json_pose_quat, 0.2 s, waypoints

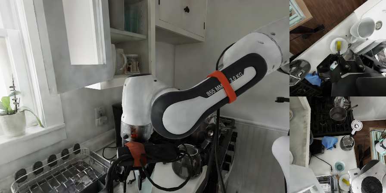R 388 404 195, 3 10 -99, 45 89 10, 44. Camera 86 616 566, 72 -65 -22, -67 -74 -2
{"arm": {"position": [0.388, 0.404, 0.195], "rotation": [0.002, 0.232, 0.971, 0.052], "gripper": 0.044}}

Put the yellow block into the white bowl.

{"arm": {"position": [0.388, 0.398, 0.200], "rotation": [0.007, 0.241, 0.970, 0.028]}}
